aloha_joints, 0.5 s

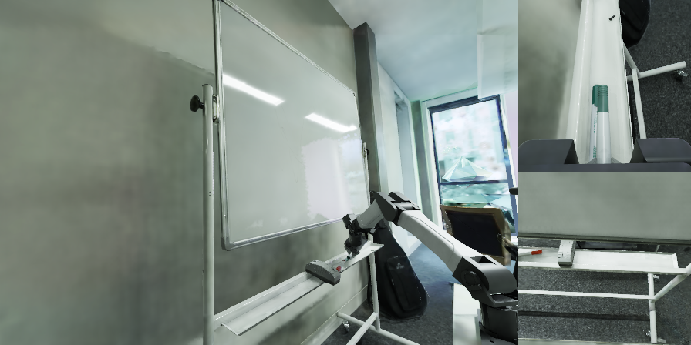R joints -40 151 118 -7 22 54, 481 -452 52, 29 -75 -60, -88 4 -48, 14. Camera 39 686 392, 69 -72 10, -72 -70 -3
[-0.706, 2.637, 2.060, -0.127, 0.392, 0.948, 0.18]

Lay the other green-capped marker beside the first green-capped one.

[-0.709, 2.638, 2.075, -0.126, 0.399, 0.964, 0.00]
